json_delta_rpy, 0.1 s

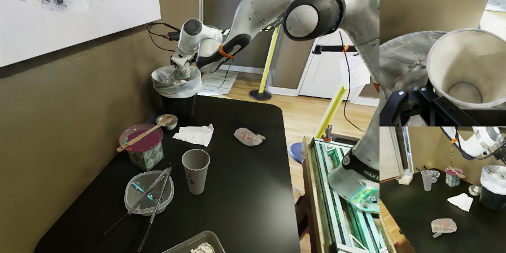R 794 -375 311, 44 -62 -65, -81 -59 1, 80. Camera 359 558 645, 32 -74 -60, -93 -38 -2

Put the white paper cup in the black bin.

{"arm": {"position": {"x": 0.1, "y": -0.2, "z": -1.9}}}
